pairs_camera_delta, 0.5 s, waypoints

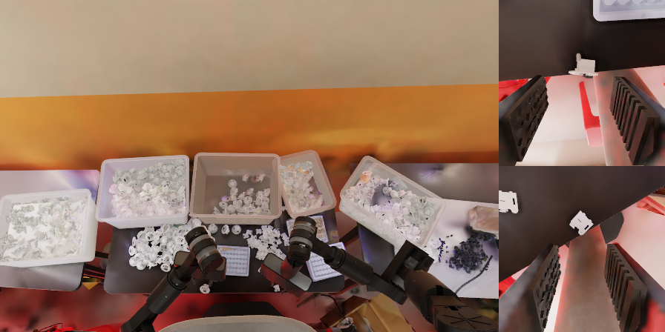R 92 375 1123, -11 56 82, 84 49 -23, 31. L -145 357 1123, -4 64 77, 99 12 -5, 43. Camera 1242, 1 -44 -90

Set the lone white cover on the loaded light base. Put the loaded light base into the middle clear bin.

R: position x=+0 y=+6 z=+16 rotation rx=+0.8 ry=+13.6 rz=+22.7 grip=+1 | L: position x=+5 y=+17 z=+20 rotation rx=-1.2 ry=+0.3 rz=+5.8 grip=-1
